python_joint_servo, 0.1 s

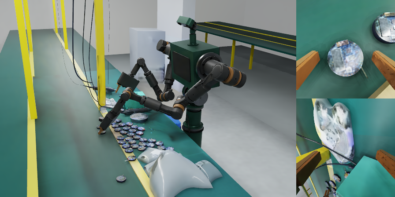R joints 120 -115 90 132 -29 -119 -108, 353 -428 82, 55 0 -83, -83 2 -55, 72. L joints -119 -129 113 -71 20 75 6, 591 -2 15, 43 -35 -83, -62 -78 1, 64. Camera 921 1670 832, -33 -88 -34, -94 35 0
right.servo_j([2.096, -2.014, 1.564, 2.308, -0.503, -2.071, -1.886])
right.gripper.move(0.072)
left.servo_j([-2.068, -2.259, 1.979, -1.232, 0.350, 1.317, 0.102])
left.gripper.move(0.064)

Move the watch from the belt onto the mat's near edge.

right.servo_j([2.098, -2.010, 1.569, 2.311, -0.498, -2.074, -1.889])
right.gripper.move(0.071)
left.servo_j([-2.086, -2.275, 1.983, -1.243, 0.356, 1.351, 0.094])
left.gripper.move(0.065)
